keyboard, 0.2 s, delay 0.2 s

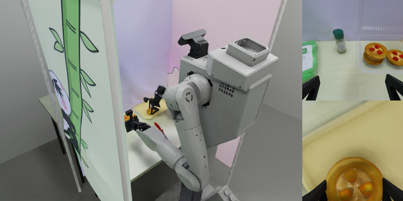R 0 1123 1488, -41 91 -8, -18 0 98, 66. L -177 999 1190, -60 36 72, 77 1 64, 89. Camera 1149, 0 56 83, 100 0 0

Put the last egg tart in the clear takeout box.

R> a1 r8 x6
